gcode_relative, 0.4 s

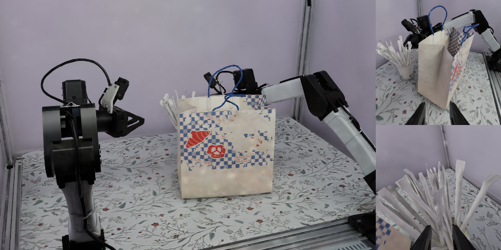R 547 -46 181, 22 96 -17, 94 -25 -25, 24. L 293 218 271, 29 -93 -21, -95 -31 8, 28. Camera -772 430 721, 87 -29 -40, -32 -95 0

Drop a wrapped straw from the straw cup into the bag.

T1 G91 G1 X2.9 Y7.9 Z-0.4 A0.1 B0.1 C-0.3 S24.2
T2 G91 G1 X0.0 Y0.0 Z0.0 A0.0 B0.0 C0.0 S27.5
